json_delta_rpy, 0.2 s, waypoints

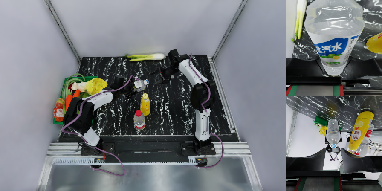R 387 -32 201, -7 77 -63, -87 -35 -33, 57. L 380 98 92, 50 -62 -60, -86 -35 -36, 55. Camera -176 9 958, 51 2 -86, 0 -100 -2

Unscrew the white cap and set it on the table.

{"right": {"position": {"x": -6.3, "y": 13.6, "z": 2.6}, "rotation": {"roll": 0.1, "pitch": -0.3, "yaw": 0.1}}, "left": {"position": {"x": 0.1, "y": -0.1, "z": -0.3}, "rotation": {"roll": 0.4, "pitch": 0.4, "yaw": 0.2}, "grip": 0.51}}
